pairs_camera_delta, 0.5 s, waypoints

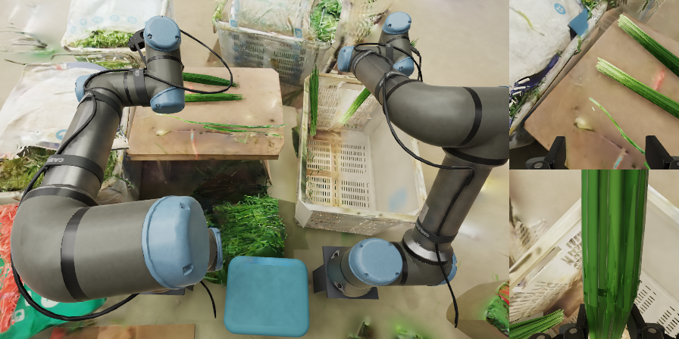R 496 -360 1137, 22 27 94, 60 72 -35, 36. L -299 -268 883, -34 5 94, 78 -54 31, 71. Camera 956, 2 -46 -89

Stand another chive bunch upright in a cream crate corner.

R: position x=+78 y=+41 z=+136 rotation rx=+11.1 ry=+12.9 rz=-7.3 grip=-1 | L: position x=+43 y=-58 z=+151 rotation rx=+2.5 ry=-18.0 rz=-29.4 grip=+1
